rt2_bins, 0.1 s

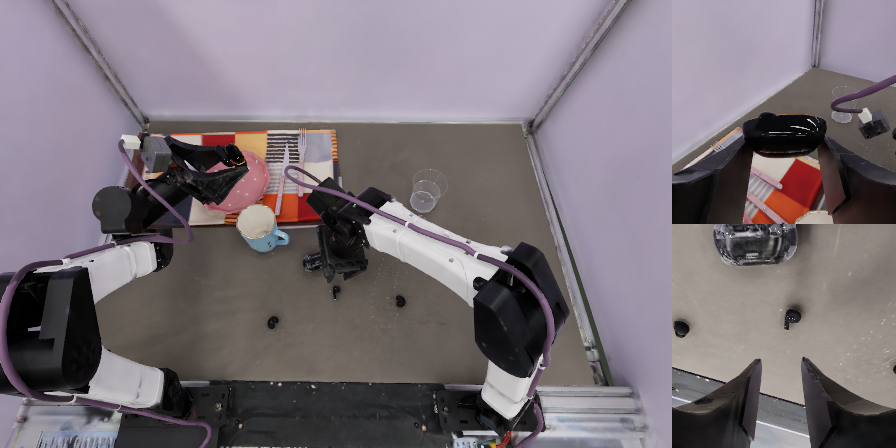R 251 -7 88, 7 21 -98, 21 -96 -19, 34. L 407 188 274, 57 -79 23, -81 -58 1, 54. Camera 12 -10 801, 45 1 -89, 1 -100 0

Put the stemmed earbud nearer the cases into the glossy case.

0 129 130 127 120 129 129 156 128 128 128 128 128 128 155
